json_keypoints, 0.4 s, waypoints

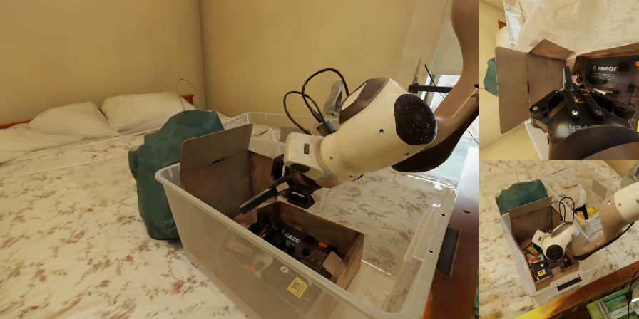R 480 387 127, 72 -13 -69, -69 -5 -72, 18. Camera 168 783 441, 68 -60 -42, -66 -75 -1
{"arm": {"points": [393.9, 402.5, 208.9, 493.2, 388.3, 140.3, 466.8, 386.5, 113.0]}}

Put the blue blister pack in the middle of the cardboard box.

{"arm": {"points": [380.2, 401.2, 233.0, 472.4, 385.4, 157.2, 458.6, 387.7, 142.6]}}
